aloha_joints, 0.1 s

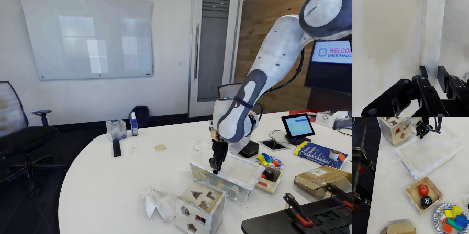R joints 21 34 1 -129 -4 164 -8, 480 210 131, 0 0 -100, -54 84 0, 23. Camera -151 621 662, 89 -29 -35, -30 -95 1
[0.375, 0.598, 0.021, -2.254, -0.069, 2.857, -0.137, 0.26]

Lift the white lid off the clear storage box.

[0.352, 0.520, 0.040, -2.286, -0.058, 2.809, -0.154, 0.00]
